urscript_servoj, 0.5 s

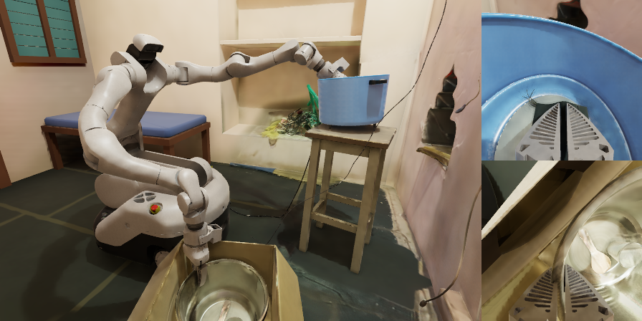R joints -21 -56 -61 -92 6 -56 46, 401 -347 164, 0 0 -100, 86 -51 0, 12. L joints -39 15 32 -24 -83 40 48, 895 325 747, 76 18 -63, 48 -80 36, 10. Camera 790 -981 899, -32 88 -34, 94 34 0
servoj([-0.3699, -0.9812, -1.0694, -1.6087, 0.1052, -0.9840, 0.7968]) # right
rq_move(230) # right
servoj([-0.6724, 0.2562, 0.5661, -0.4273, -1.4499, 0.7008, 0.8296]) # left
rq_move(233) # left

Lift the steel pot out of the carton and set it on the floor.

servoj([-0.3699, -0.9834, -1.0693, -1.6123, 0.1053, -0.9839, 0.7968]) # right
rq_move(255) # right
servoj([-0.6840, 0.2548, 0.5731, -0.4069, -1.4521, 0.6983, 0.8162]) # left
rq_move(255) # left
